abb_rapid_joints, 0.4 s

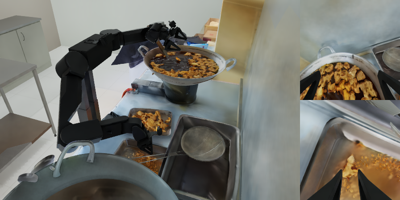R joints -40 50 68 -106 -49 -32 60, 434 -255 64, 45 1 -89, 35 -92 17, 27. L joints 91 -50 -77 130 38 58 -82, 458 202 481, 94 0 -35, -12 -94 -31, 99. Camera 698 -1001 924, -28 78 -56, 94 34 0
T_ROB_R: MoveAbsJ [-39.6,49.8,67.7,-106.0,-49.5,-32.2,60.2], vmax, fine, tool0;
T_ROB_R: g_MoveTo 27.2;
T_ROB_L: MoveAbsJ [91.1,-49.6,-76.8,130.2,37.8,57.7,-82.5], vmax, fine, tool0;
T_ROB_L: g_MoveTo 98.9;

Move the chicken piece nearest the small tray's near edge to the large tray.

T_ROB_R: MoveAbsJ [-42.1,46.9,68.1,-109.1,-47.6,-35.5,66.0], vmax, fine, tool0;
T_ROB_R: g_MoveTo 28.2;
